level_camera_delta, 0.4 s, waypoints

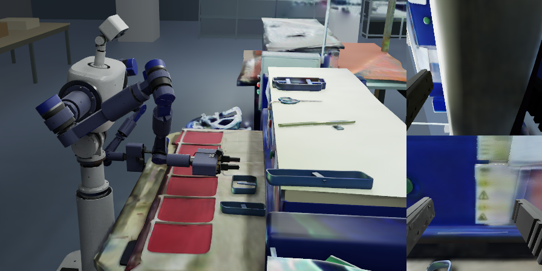R 117 681 1572, 99 0 -13, -13 1 -99, 59. L -253 969 2301, 99 1 -13, -1 100 0, 60. Base. Head -3 48. Camera 993, 0 34 94, 100 0 0

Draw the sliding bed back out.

R500500500500500500501 L485500506501500500499 B500500500
